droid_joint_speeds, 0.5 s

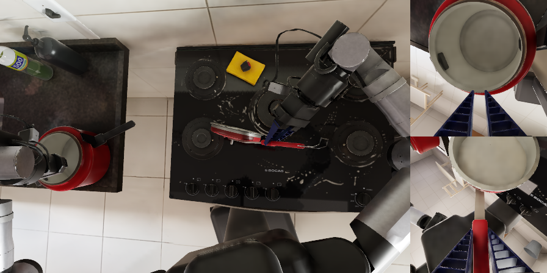R joints -65 -76 50 -79 -149 100 -67, 288 -181 201, -39 77 -51, -21 -61 -76, 25. L joints -112 84 -95 -76 97 98 75, 406 454 206, 2 29 -96, -1 -96 -29, 19. Camera 280 -100 896, 11 12 -99, -31 -94 -15

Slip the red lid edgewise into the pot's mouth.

[-0.05, -0.03, 0.17, 0.08, -0.17, -0.05, -0.01, 1.00, -0.02, -0.05, 0.03, -0.04, 0.08, 0.01, -0.26, 0.65]
